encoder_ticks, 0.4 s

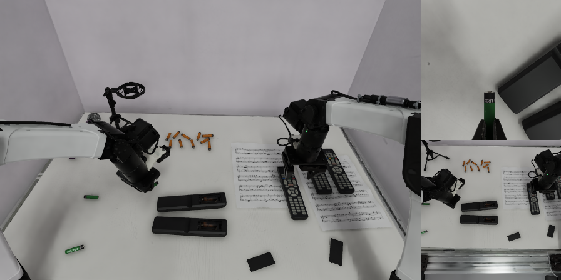R joints 24 110 87 -64 1 21, 343 -254 94, 5 -1 -100, -4 100 -1, 62. L joints -37 99 66 -39 -2 -4, 304 180 76, 26 -15 -95, -55 -84 -2, 9. Camera -176 7 670, 76 0 -65, 1 -100 2
2316,3302,3043,1316,2062,2291,62,1626,3170,2798,1609,2027,2006,9

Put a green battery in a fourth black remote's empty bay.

2316,3302,3043,1316,2062,2291,62,1575,3267,2954,1546,2093,2206,0
